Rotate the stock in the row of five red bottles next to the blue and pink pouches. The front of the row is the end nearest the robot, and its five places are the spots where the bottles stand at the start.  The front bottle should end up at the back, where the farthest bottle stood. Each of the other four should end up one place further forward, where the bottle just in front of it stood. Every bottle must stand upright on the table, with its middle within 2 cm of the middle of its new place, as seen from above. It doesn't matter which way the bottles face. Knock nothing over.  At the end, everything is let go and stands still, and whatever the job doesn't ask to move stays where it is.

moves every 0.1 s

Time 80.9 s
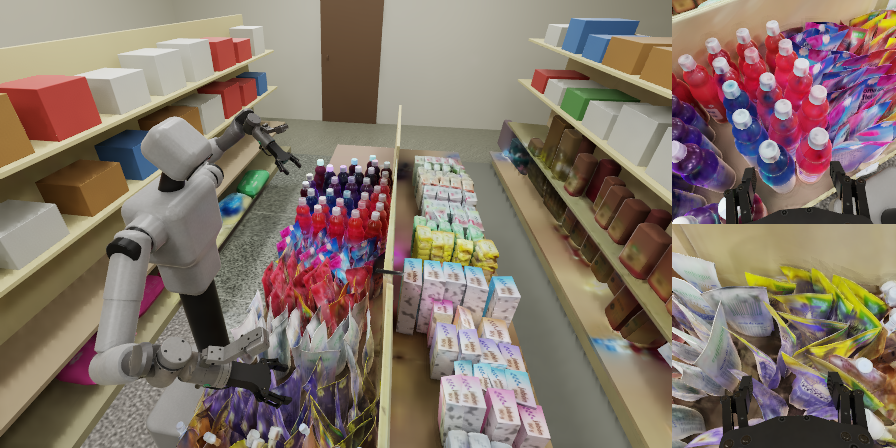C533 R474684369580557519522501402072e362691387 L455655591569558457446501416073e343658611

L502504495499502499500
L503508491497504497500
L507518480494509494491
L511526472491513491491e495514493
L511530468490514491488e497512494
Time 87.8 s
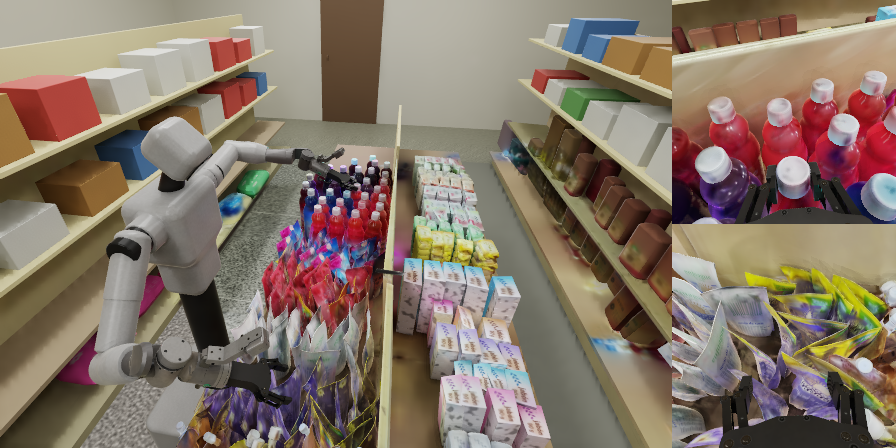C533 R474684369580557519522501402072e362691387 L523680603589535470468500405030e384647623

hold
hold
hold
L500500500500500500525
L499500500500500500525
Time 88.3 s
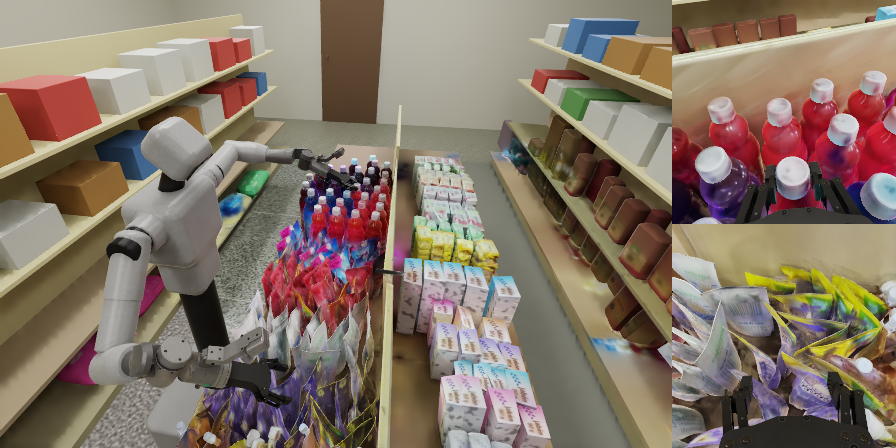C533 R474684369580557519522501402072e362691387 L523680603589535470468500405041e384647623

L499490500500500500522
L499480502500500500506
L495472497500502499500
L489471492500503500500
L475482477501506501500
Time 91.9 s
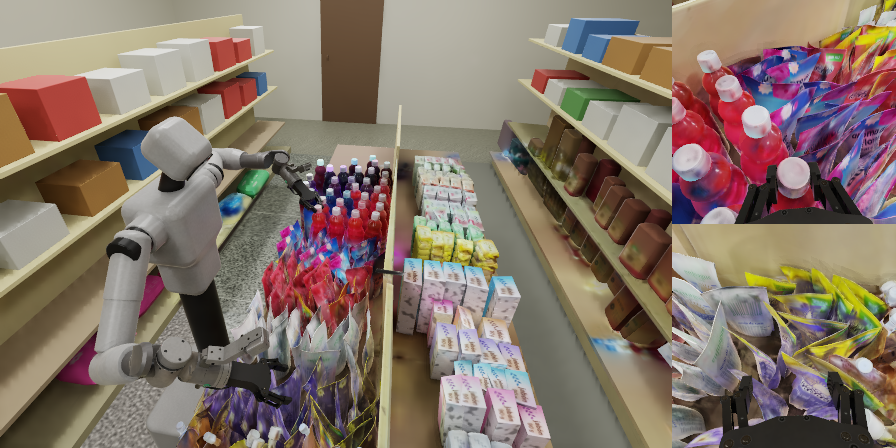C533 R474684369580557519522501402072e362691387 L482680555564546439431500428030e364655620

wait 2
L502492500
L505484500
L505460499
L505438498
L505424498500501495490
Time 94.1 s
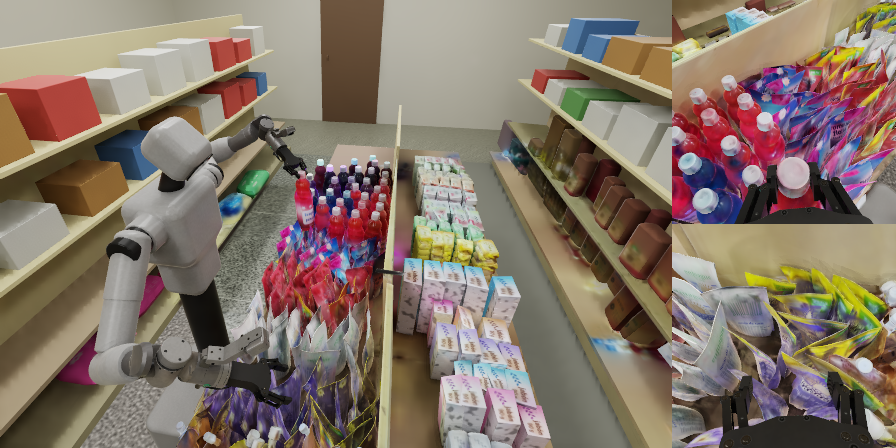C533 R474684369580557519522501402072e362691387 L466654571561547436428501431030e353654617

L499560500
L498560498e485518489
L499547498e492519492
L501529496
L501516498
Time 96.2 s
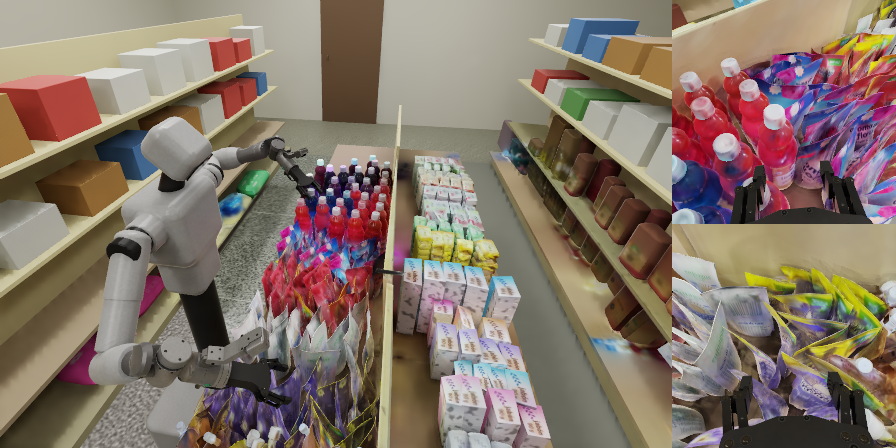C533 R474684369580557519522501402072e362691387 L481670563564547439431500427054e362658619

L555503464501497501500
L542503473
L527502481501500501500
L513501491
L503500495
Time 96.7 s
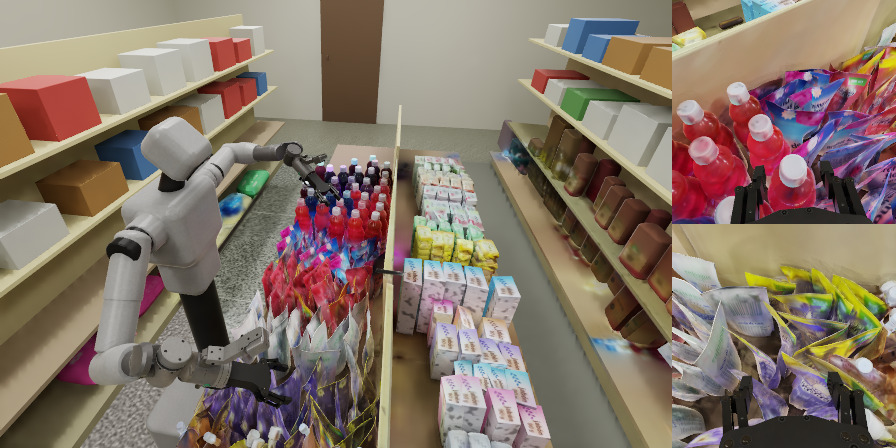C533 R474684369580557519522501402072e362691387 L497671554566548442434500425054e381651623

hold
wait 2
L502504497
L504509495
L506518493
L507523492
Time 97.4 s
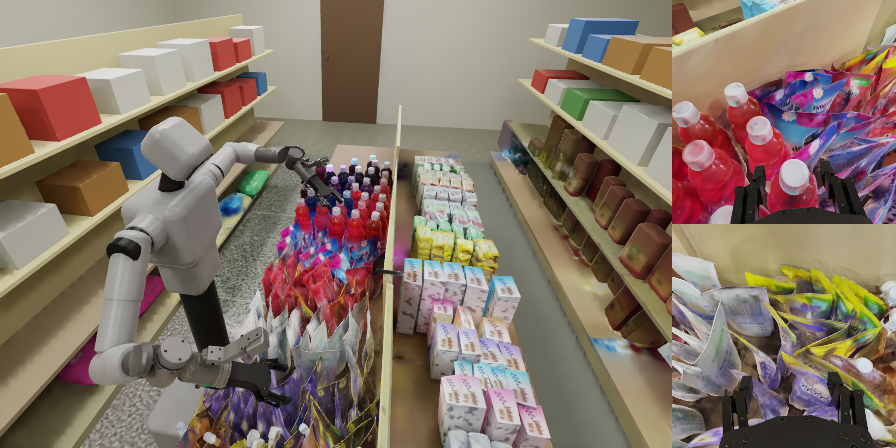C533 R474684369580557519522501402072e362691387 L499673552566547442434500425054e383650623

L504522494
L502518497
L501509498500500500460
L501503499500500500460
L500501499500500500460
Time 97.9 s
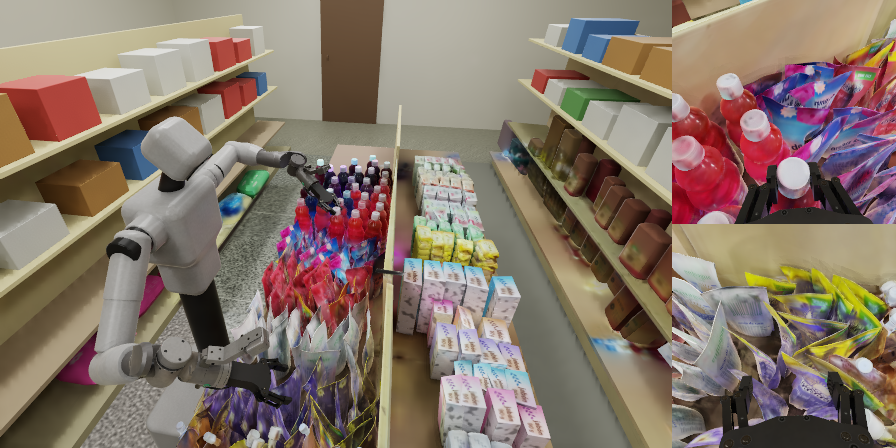C533 R474684369580557519522501402072e362691387 L501680550566547442434500425030e384648623

L499501499500500500471
L499501500500500501471
L499501500500500501471
hold
L501491500
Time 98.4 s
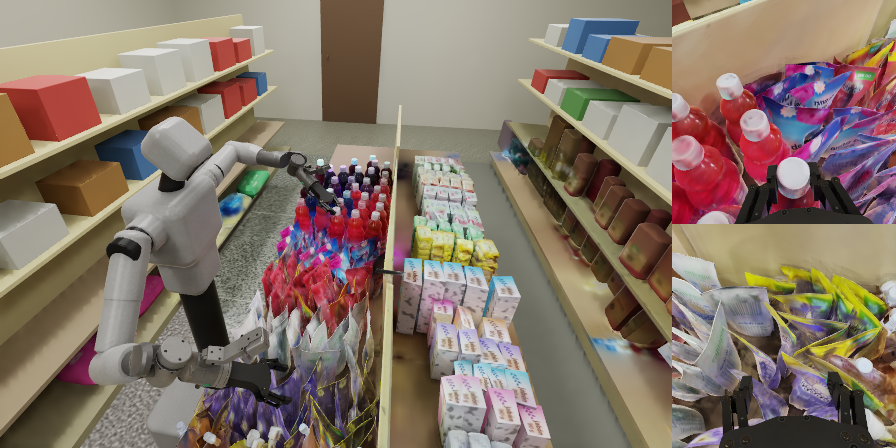C533 R474684369580557519522501402072e362691387 L501680551566548442434500425030e385648623

L501482501
L502456500
L503432498499501497490
L505415497499501494490
L505414499499500495490
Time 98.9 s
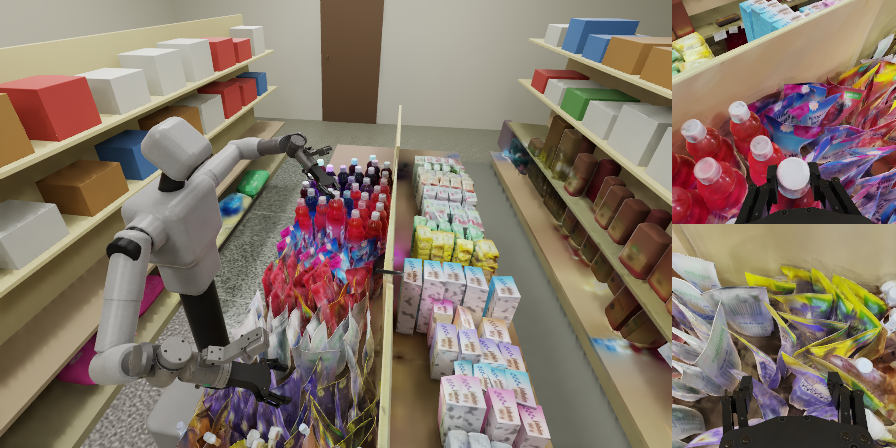C533 R474684369580557519522501402072e362691387 L500662551563551442433498425030e388647623

L504413500498500494490
L503412499497500493490
L496425501497500493490
L488438503497500494490
L473462508497500496490
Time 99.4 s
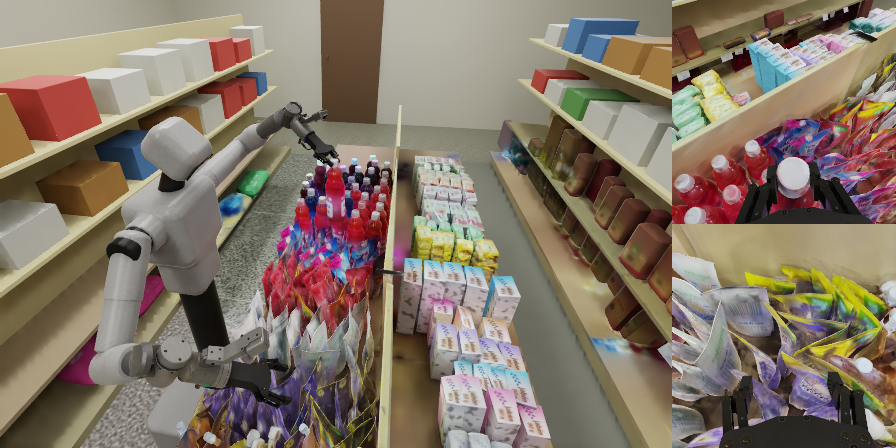C533 R474684369580557519522501402072e362691387 L498629551566547441434498425030e396640622

L461476511498500496490
L464500510500500498490
L473515507
L486537504502500500490
L495552501502500501490
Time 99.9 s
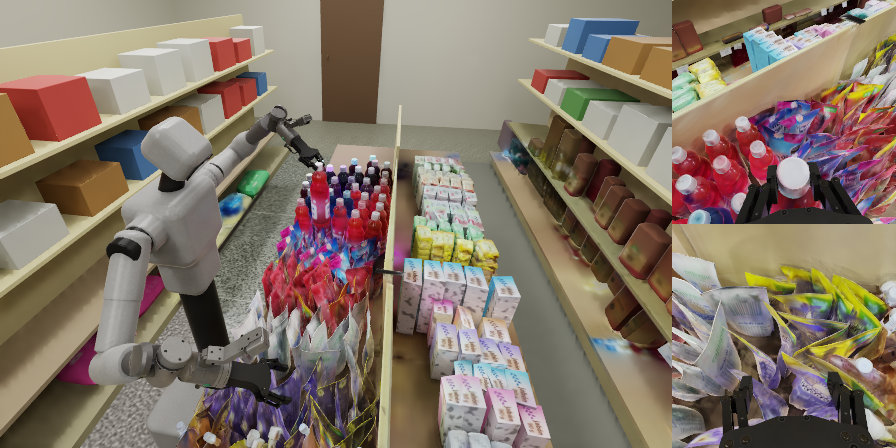C533 R474684369580557519522501402072e362691387 L484638556566548442434500425030e383651623

L498561499
L498563499e462512497
L499563499e464505496
L498564500
L498551499
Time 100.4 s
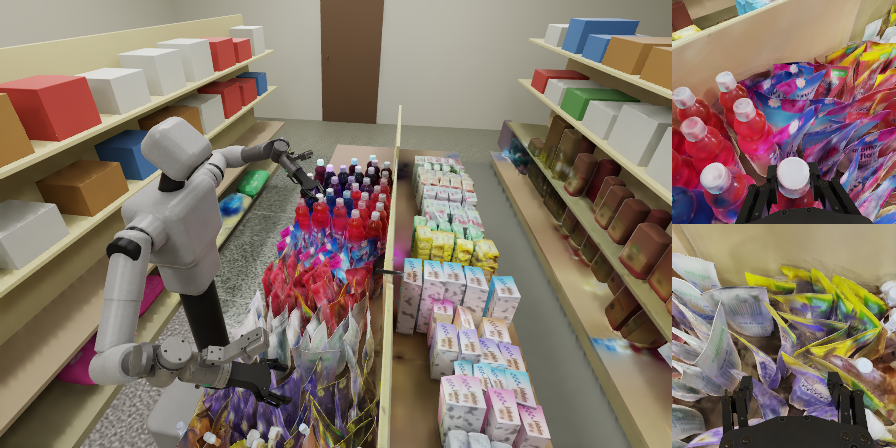C533 R474684369580557519522501402072e362691387 L484668556566548442434500425030e369657621

L498536498
L500520499
L501512500
L501502499
hold
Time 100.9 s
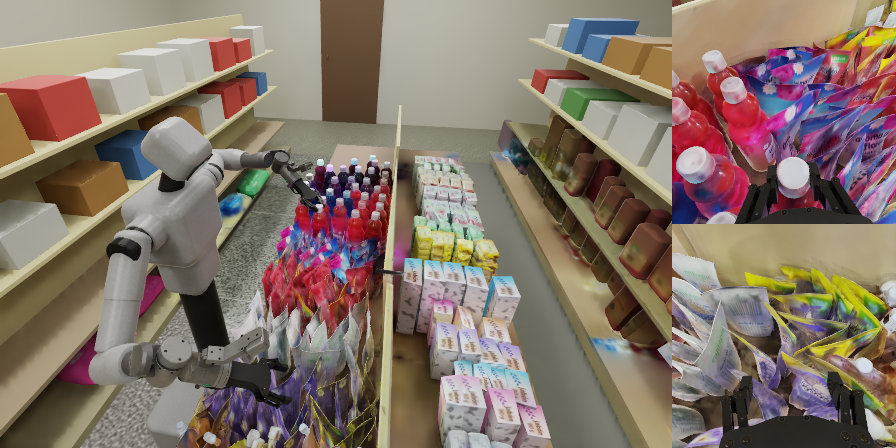C533 R474684369580557519522501402072e362691387 L484679555565548441433500426030e365657621

hold
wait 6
L501501501500500500526
L500501500500500500526
L500491500500500500522
L499479500500500500505
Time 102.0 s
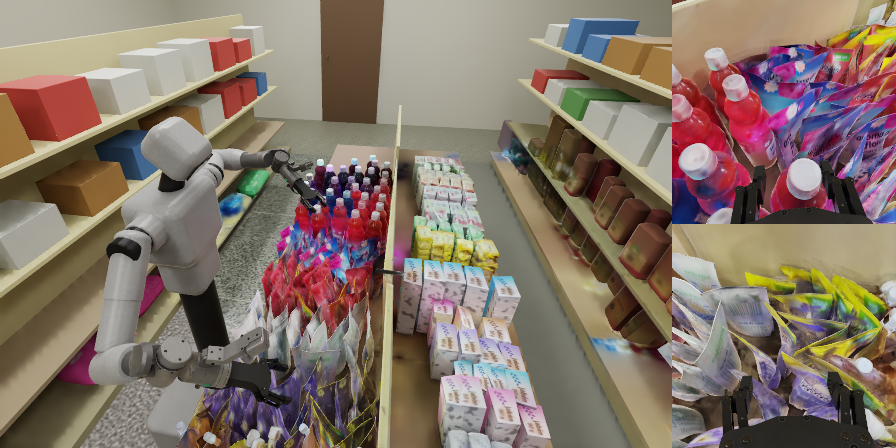C533 R474684369580557519522501402072e362691387 L483680556565549442434499425054e365657621

L507472498
L514471496
L534482494
L550493491
L557501488501501501500
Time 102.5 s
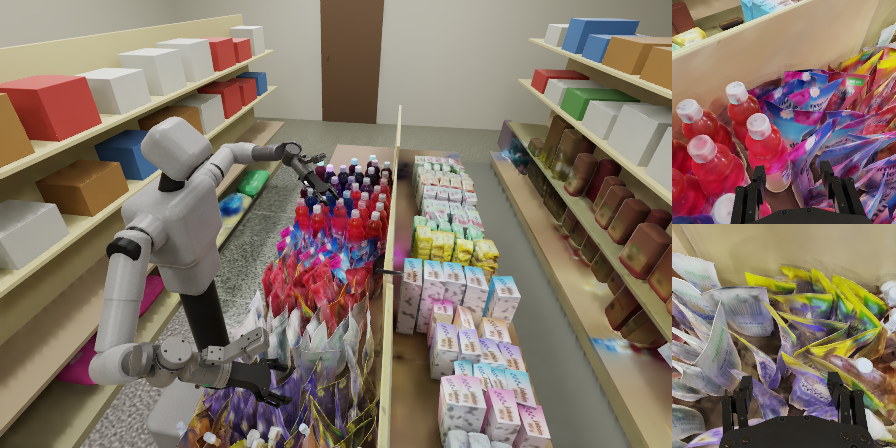C533 R474684369580557519522501402072e362691387 L499670553566548442434500425054e382650623

L560502488
L545502491
L529503495
L514501497
L504499498
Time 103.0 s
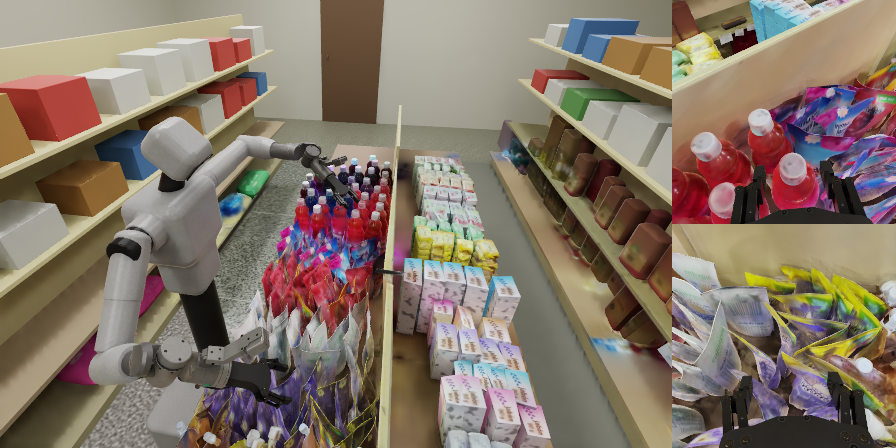C533 R474684369580557519522501402072e362691387 L516672551565549442434500425054e399641621

L500499498
L500498498
L500498498
L500498498
L500499499
L500499499
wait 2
L502504498
L504509496
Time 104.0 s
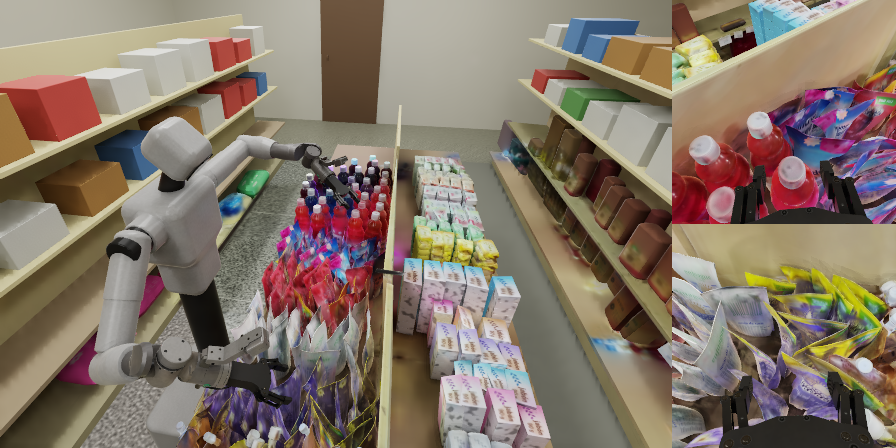C533 R474684369580557519522501402072e362691387 L516672550565549442433500426054e400641621

L507518494
L508524493
L505523495
L503518498
L502509499500499501460
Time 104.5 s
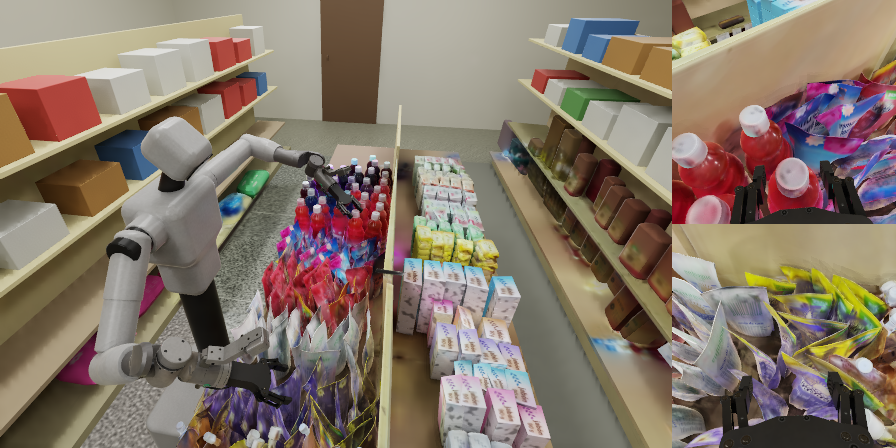C533 R474684369580557519522501402072e362691387 L519680547565549442433500426054e403640620

L501504500500500501460
L500501500501500500460
L500501500501500500471
L500501500500500500471
L500501500500500500471
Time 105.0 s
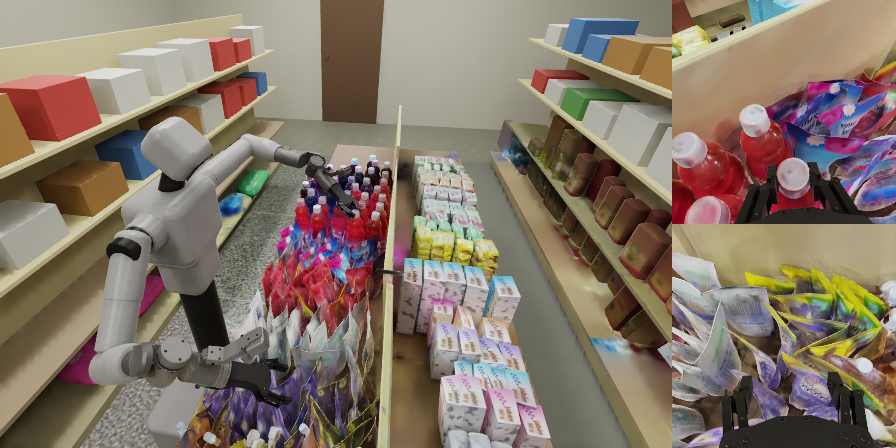C533 R474684369580557519522501402072e362691387 L519680547565549442434500425030e404640620

hold
L499491500
L500481500
L501456500
L503431499499500497490
L506411497498500495490
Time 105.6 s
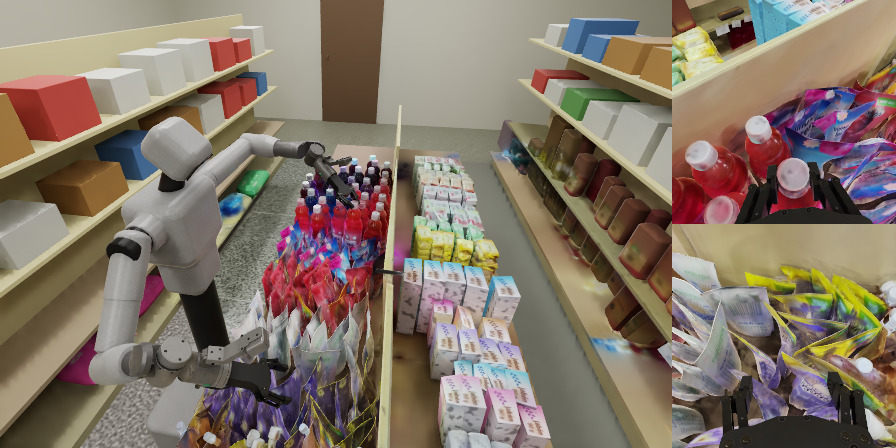C533 R474684369580557519522501402072e362691387 L518667548563553443434498425030e404637619

L505409497498500495490
L504410497498501495490
L504411498498500495490
L496424500498500496490
L488436501498500496490
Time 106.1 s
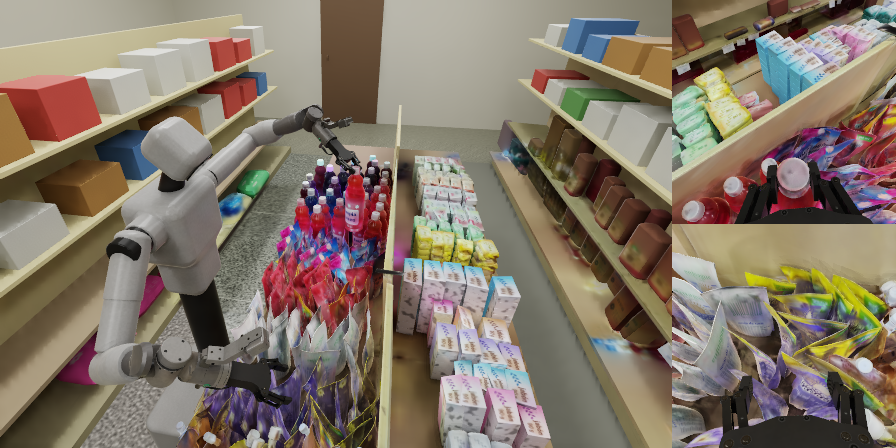C533 R474684369580557519522501402072e362691387 L517633548563552443434499425030e409630616

L472460505498500497490
L460474507498501496490
L463499507499501497490
L472513505499500497490
L485536503
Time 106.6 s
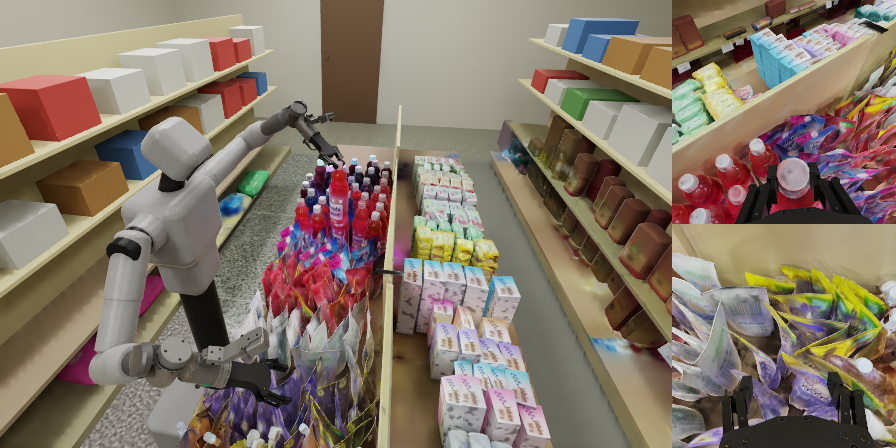C533 R474684369580557519522501402072e362691387 L502633551564551443434500425030e399637621

L495551499
L499561500
L499562500
L499562499
L499561498
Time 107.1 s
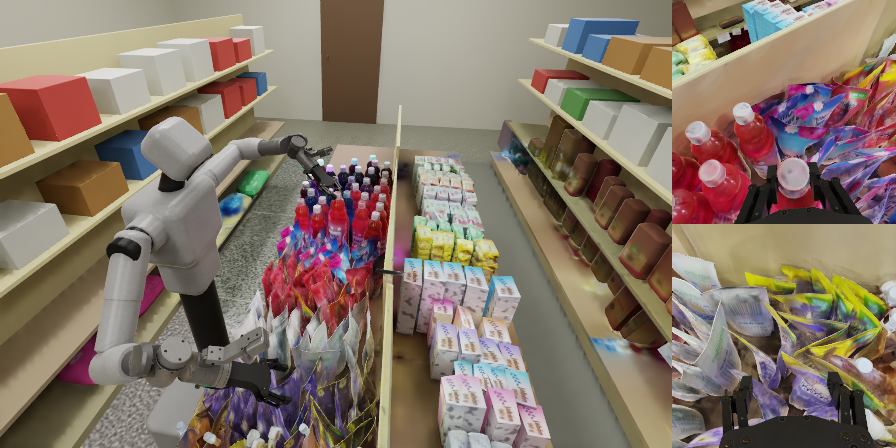C533 R474684369580557519522501402072e362691387 L502666551565550443434500425030e389647623

L499547498
L499534499
L500518498
L501510499
L501501498
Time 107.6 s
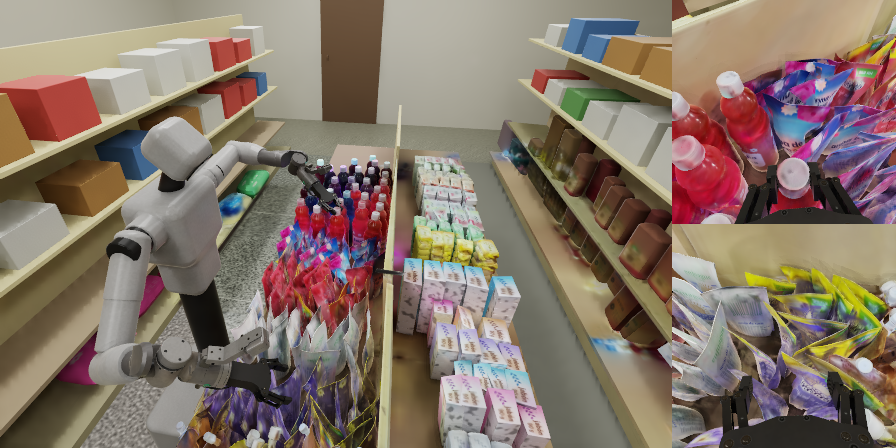C533 R474684369580557519522501402072e362691387 L501680551565550442434500425030e386648623

hold
hold
hold
L500501500500500500526
L500501500500500500526
L500490501500500500522
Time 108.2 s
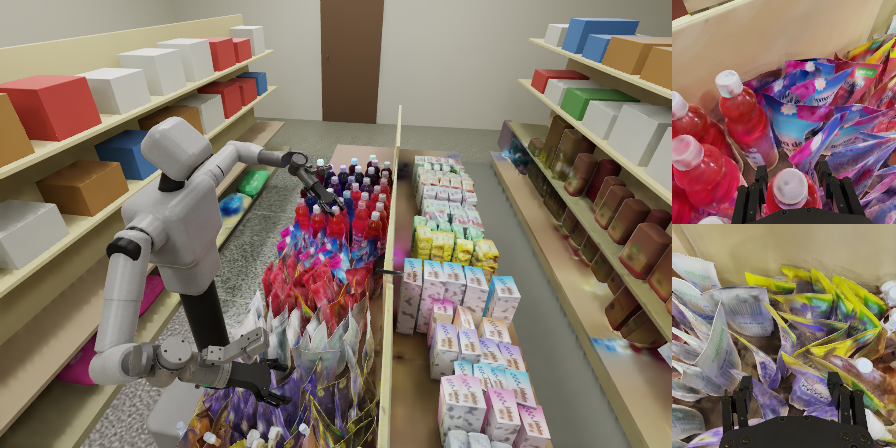C533 R474684369580557519522501402072e362691387 L501680551565550442434499425052e387648623

L500478501500500499505
L507470500
L514470498
L535481495500498500500
L552493492
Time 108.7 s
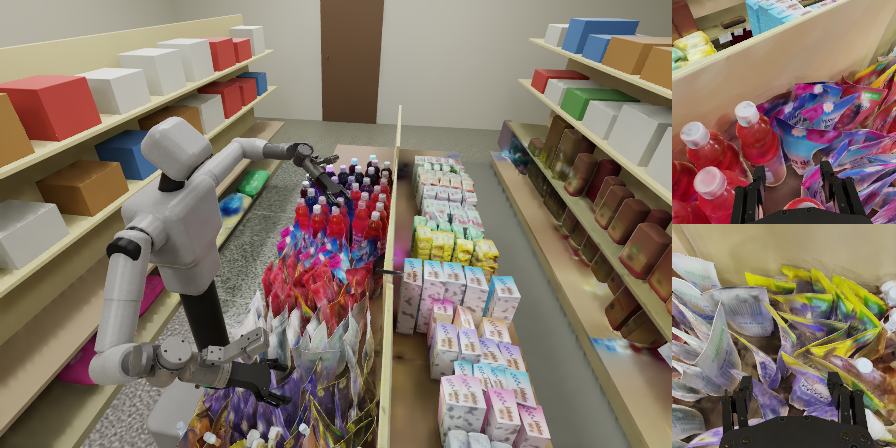C533 R474684369580557519522501402072e362691387 L511670549566549443435499424054e395643622

L561502491501498501500
L564505492501497501500
L548503494501497501500
L532503496
L516501499
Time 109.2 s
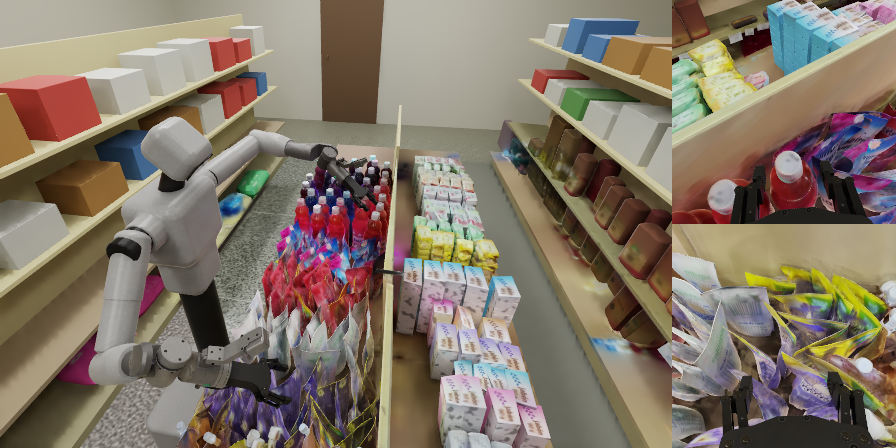C533 R474684369580557519522501402072e362691387 L534671546567551446437499422054e416633614

L505500500
hold
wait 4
L502504497
L505509496
L507518494
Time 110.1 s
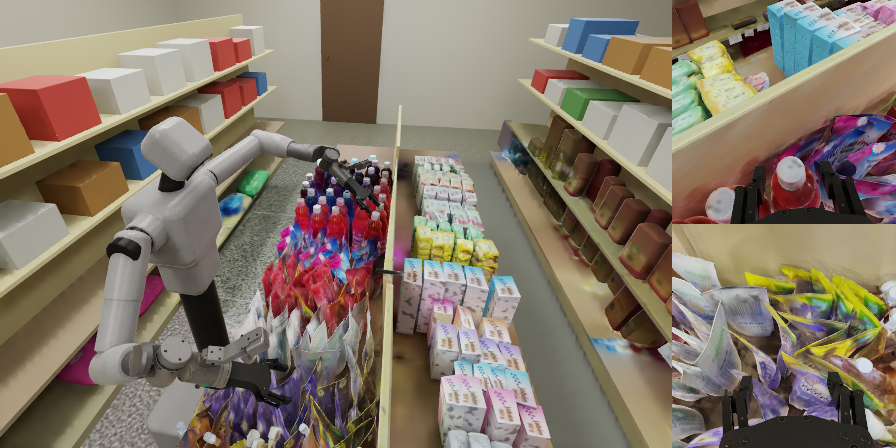C533 R474684369580557519522501402072e362691387 L536673545567550445437499422054e418633612

L509523494
L506522495
L503517498
L502509499501499500460
L501503500501499500460
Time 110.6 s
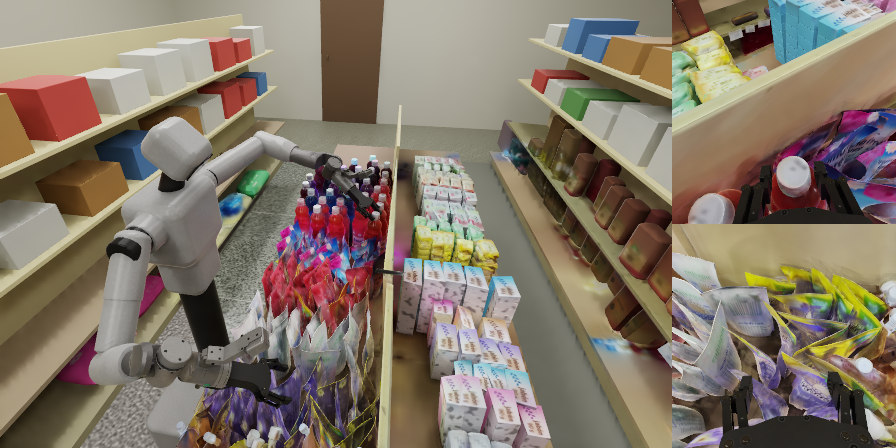C533 R474684369580557519522501402072e362691387 L538680543567551446438500422036e421634610

L500500499500500500460
L500500499500500500470
L500500499500500500470
L500500499500500500470
L500491500
L500481500
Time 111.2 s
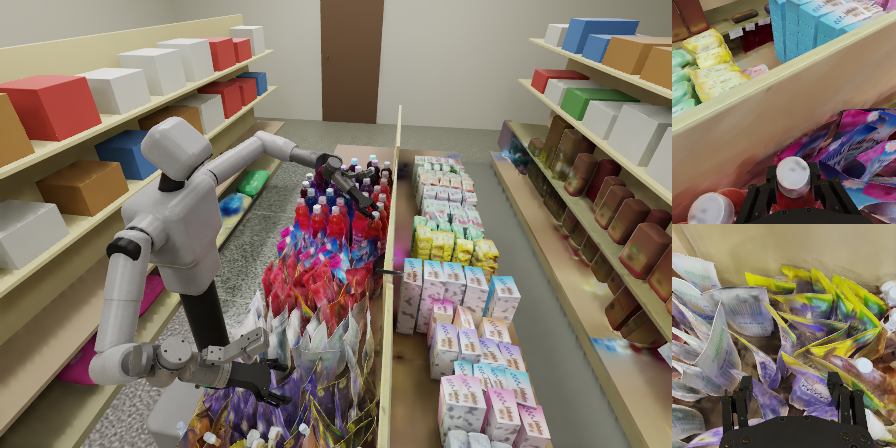C533 R474684369580557519522501402072e362691387 L538680543567552447438499422030e420634611

L496470500
L493458500
L479464504498500496490
L465476507498501496490
L462492508
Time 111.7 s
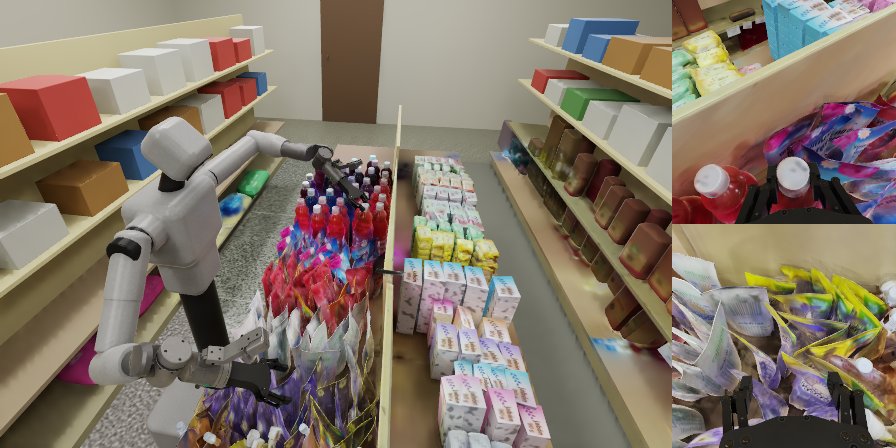C533 R474684369580557519522501402072e362691387 L526673546566553447437499422030e411635616

L467495506
L482507503
L494517501
L500517500
L501510500
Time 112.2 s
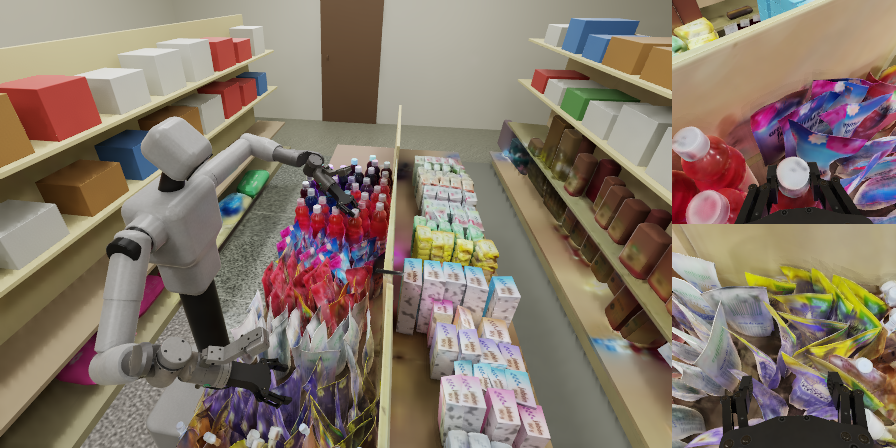C533 R474684369580557519522501402072e362691387 L519680547567552446437499422030e404639620

L501502500
hold
hold
hold
L500502500500500501526
L500502500500500501526
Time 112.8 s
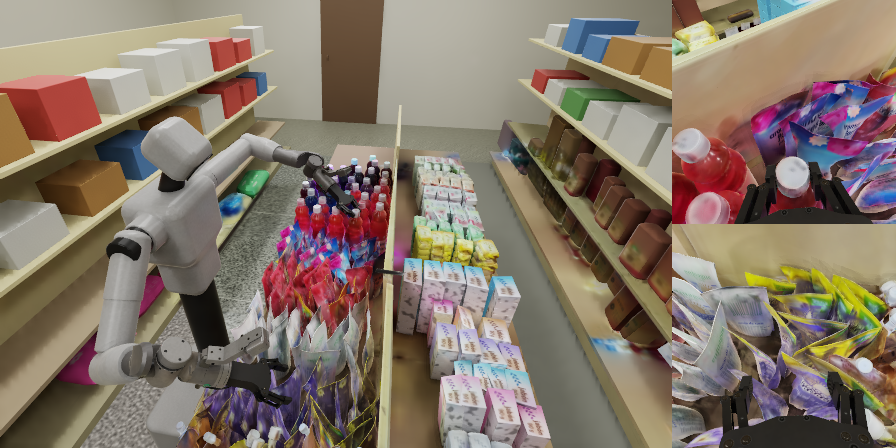C533 R474684369580557519522501402072e362691387 L519680547567550446437500422041e404639620

L499492500500500500523
L499481500500500500505
L500471506
L500467513
L502478533499498498500
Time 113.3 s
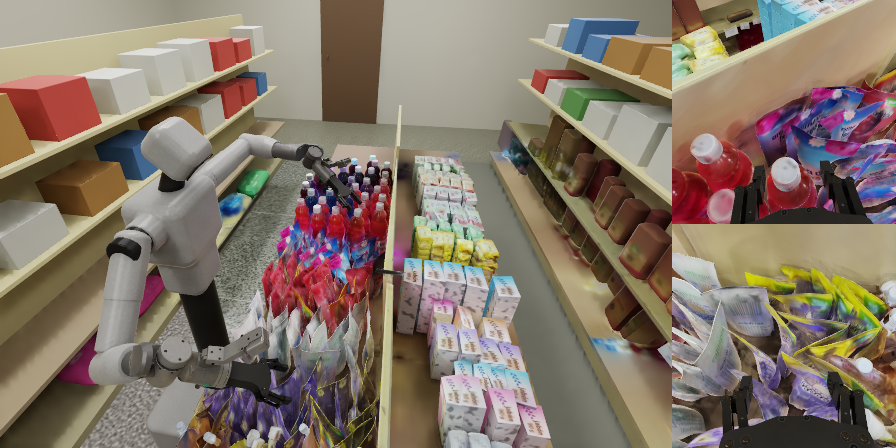C533 R474684369580557519522501402072e362691387 L518673549566552445437499423055e402639620

L503490549499497498500
L502498562499497499500
L502498566499497499500
L503497569498496499500
L502497568498497498500
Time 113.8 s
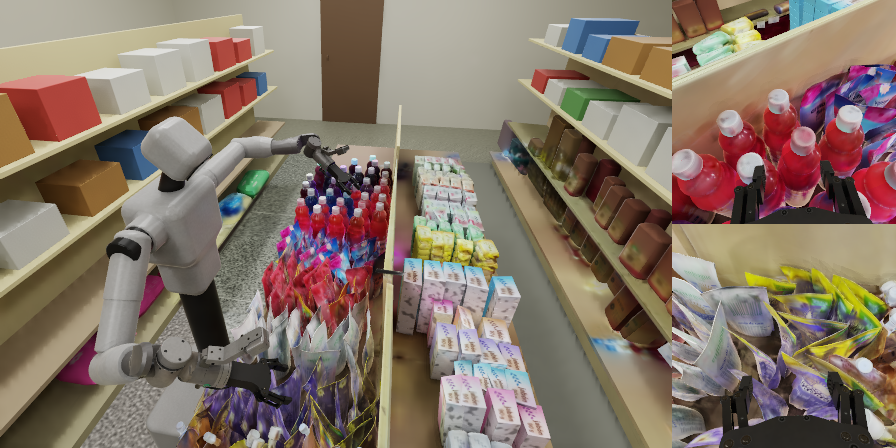C533 R474684369580557519522501402072e362691387 L518671578568550447439499421055e393644622

L502498567499497498500
L502499565499497499500
L502499548
L502499532
L502499514
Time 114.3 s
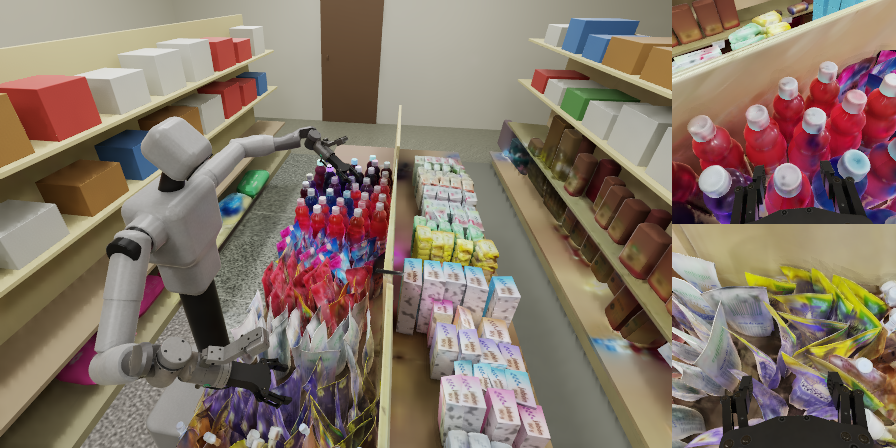C533 R474684369580557519522501402072e362691387 L518671605571548448441499419055e393644622

L502499505
hold
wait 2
L501504499
L502509499
L504518498
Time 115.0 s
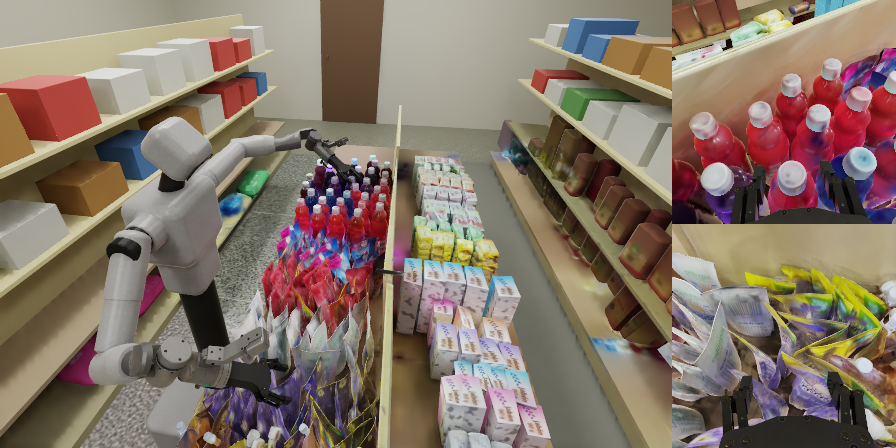C533 R474684369580557519522501402072e362691387 L519674605571548448441500419055e393644622

L505522497
L504521497
L502516498
L502507499500499500460
L501502500500499500460
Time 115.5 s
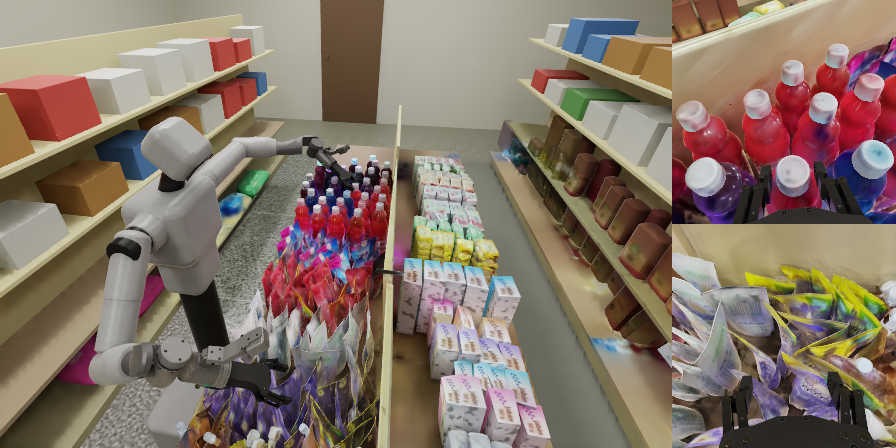C533 R474684369580557519522501402072e362691387 L521681604571548449442500419042e394644622

L501499499500500500460
L500499500500500500471
L500499500500500500471
L500500500500500500471
L500491500
L500483500
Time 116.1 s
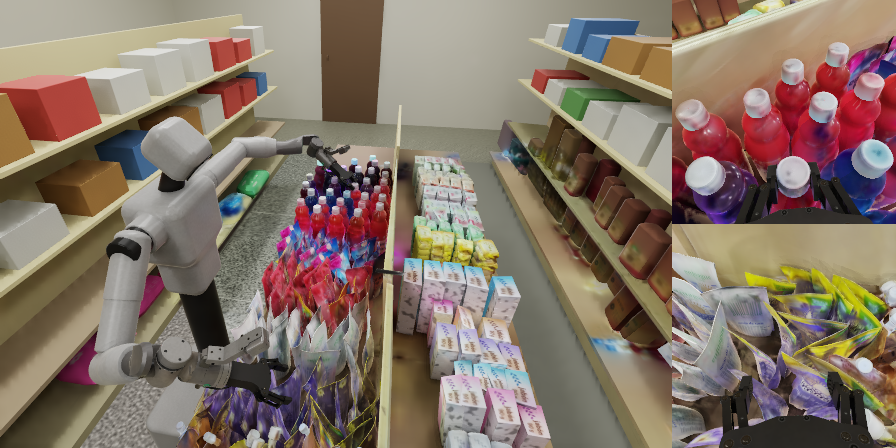C533 R474684369580557519522501402072e362691387 L520681604570550449442499419030e395643622

L501460499
L503437497499500497490
L506418496498501495490
L505414496498501495490
L504414498499500495490
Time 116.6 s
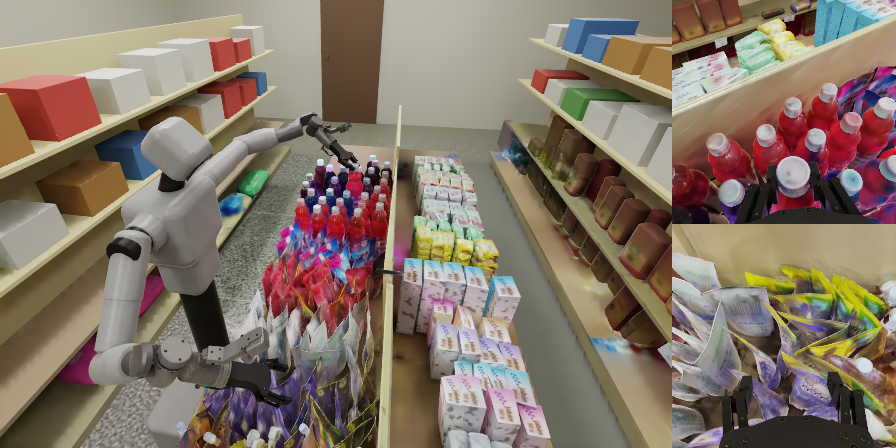C533 R474684369580557519522501402072e362691387 L520658605569551449442498418030e397641621

L503416497499501495490
L503416496499501495490
L503417498499500496490
L503425494499500496490
L503433490499500496490
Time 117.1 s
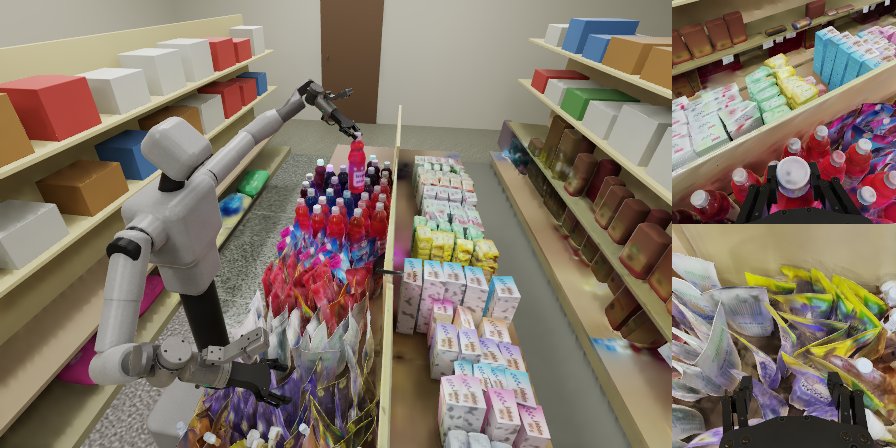C533 R474684369580557519522501402072e362691387 L521623604571550450442499418030e408628616

L506453476499500497490
L509468464498499497490
L513483446499499497490
L516490434499498497490
L516494428500499497490
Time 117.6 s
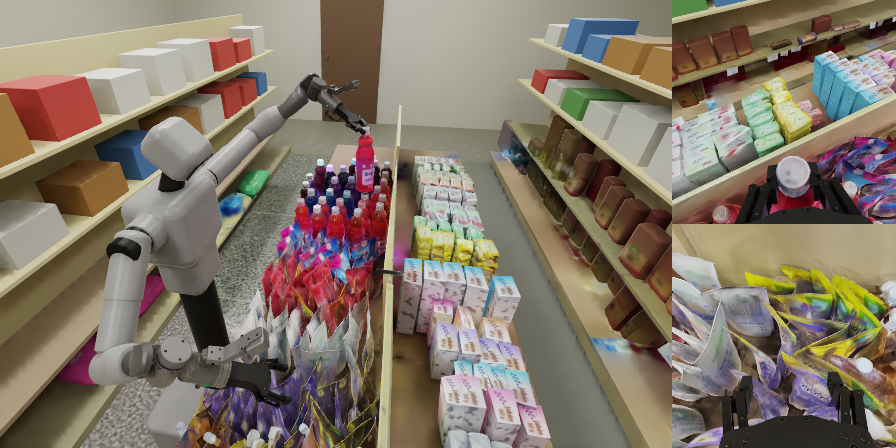C533 R474684369580557519522501402072e362691387 L528611585574547453447498415030e413623613

L516494429500499497490
L517493431500498497490
L517493431499498497490
L514498440499499497490e516491485
L512502449e511490487
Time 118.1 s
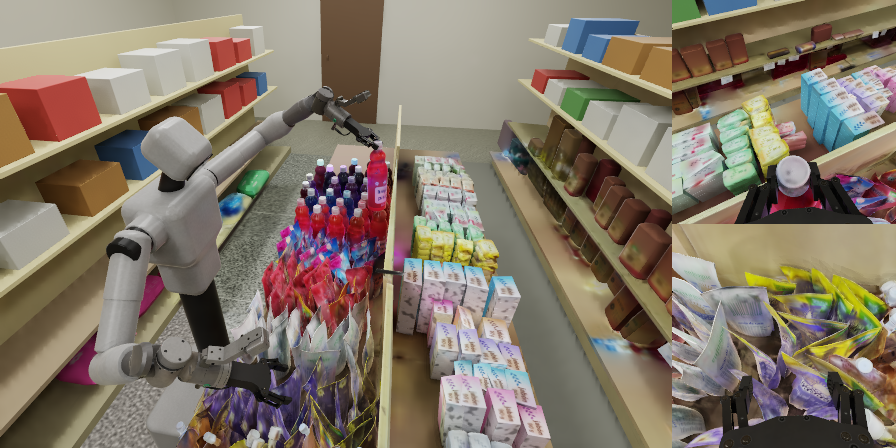C533 R474684369580557519522501402072e362691387 L537613549577546456451499413030e423623606

L508517471501499499490
L505530484501499500490
L502547494501499502490
L500553499
L500556500
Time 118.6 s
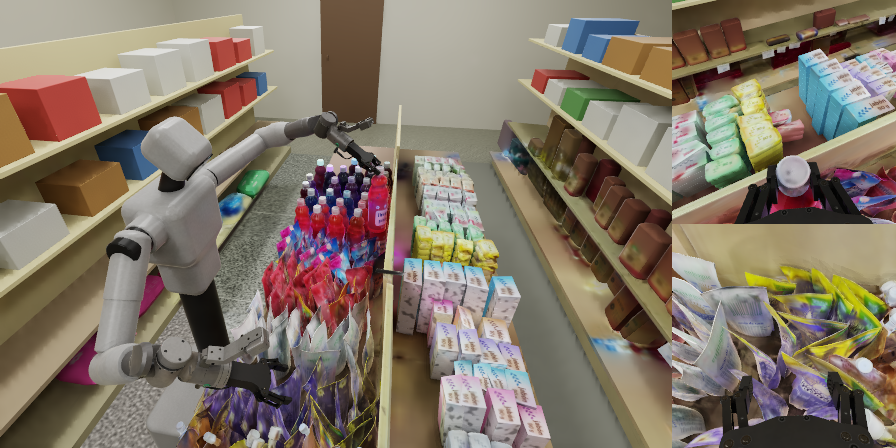C533 R474684369580557519522501402072e362691387 L539636543577549458452500412030e423628608

L500558500
L500558500
L500558500
L500556500
L501555500
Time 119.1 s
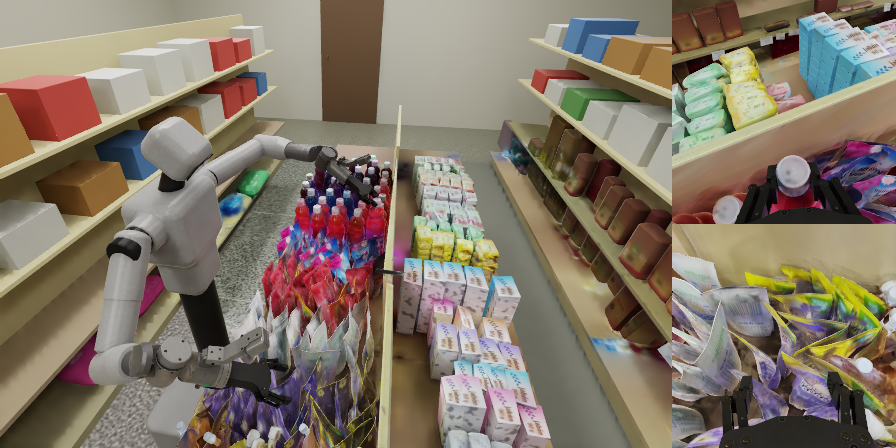C533 R474684369580557519522501402072e362691387 L539668543577549458452500412030e420637612

L501541500e499499500
L501528500e501494499
L503509499
L503502498
L502500498
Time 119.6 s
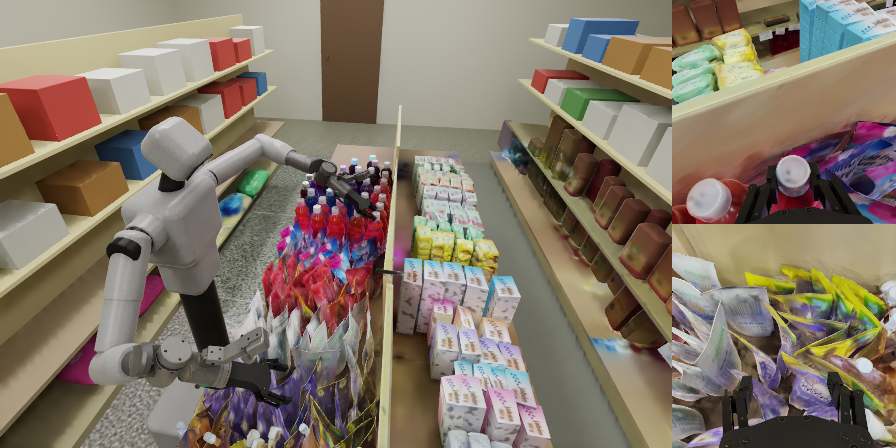C533 R474684369580557519522501402072e362691387 L539681543577548458452500412030e420637612

hold
hold
hold
L500500500500500500526
L500500500500500500526
L500490500500500500522
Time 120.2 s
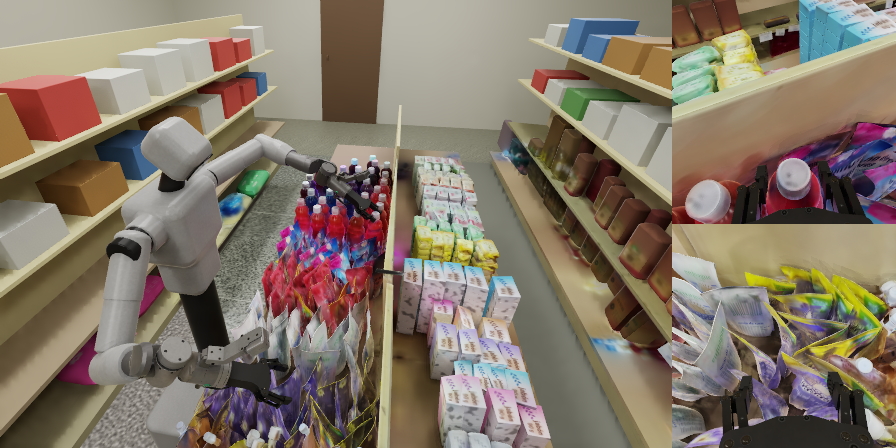C533 R474684369580557519522501402072e362691387 L539680543577548458452500412052e419637612

L499480501500500500505
L491467505e489489505
L483463509500501500500e482491510
L464472519501502501505
L448481525501502501505
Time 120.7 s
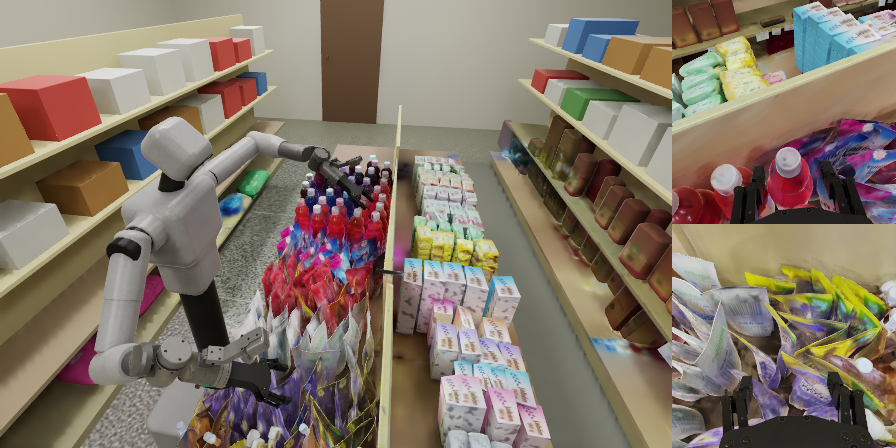C533 R474684369580557519522501402072e362691387 L531669546575550457450500413056e412635616

L439487529501502502506
L436486527501503502500
L436486528501503501506
L436486529501503501500
L436486529500502501506
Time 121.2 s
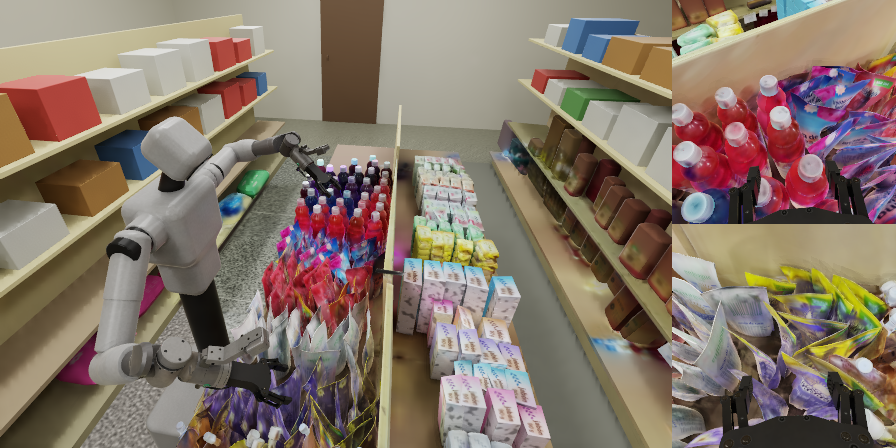C533 R474684369580557519522501402072e362691387 L495664563570555454445500416065e380651623

L437486530500502501500
L439487529501502501505
L440487529501502501500e443505486
L456492522e451491488
L471498518502499502500
